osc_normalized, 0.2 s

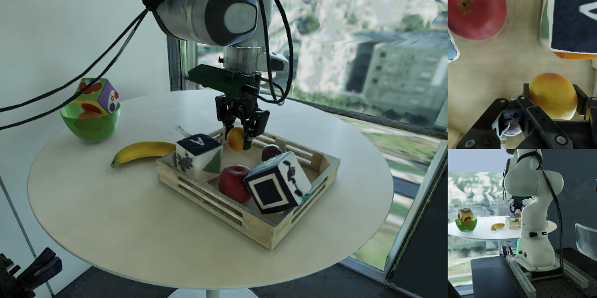R 663 -121 69, -3 1 -100, 19 98 0, 55. Camera 159 -417 382, 72 48 -50, 57 -82 3

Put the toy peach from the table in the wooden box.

[0.003, 0.001, -0.075, 0.000, 0.000, 0.000, 0.66]
